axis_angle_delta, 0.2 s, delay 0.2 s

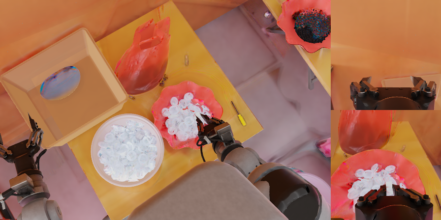R 287 -282 82, 70 -9 -71, -13 -99 0, 14. L 539 187 287, 95 -19 -25, -19 -98 1, 88. Camera 96 -15 1394, 20 -14 -97, -57 -82 0

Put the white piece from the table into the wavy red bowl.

right position: 1.3 -0.5 -1.1; rotation: -0.32 0.64 -0.70 0.1; gripper: 0.0
